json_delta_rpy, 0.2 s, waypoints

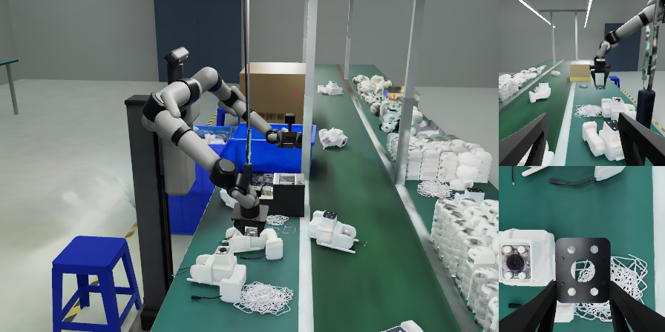R 318 -475 187, 1 35 -94, 100 -8 -2, 44. L 414 87 307, -1 -98 21, -100 1 0, 58. Camera 440 -1755 870, -9 93 -34, 99 10 0

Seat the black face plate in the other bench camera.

{"right": {"position": {"x": -5.8, "y": -2.6, "z": -2.0}, "rotation": {"roll": -0.6, "pitch": 0.0, "yaw": -0.3}, "grip": 0.42}, "left": {"position": {"x": 0.0, "y": -0.3, "z": -0.3}, "rotation": {"roll": 0.3, "pitch": 0.1, "yaw": 0.3}, "grip": 0.66}}
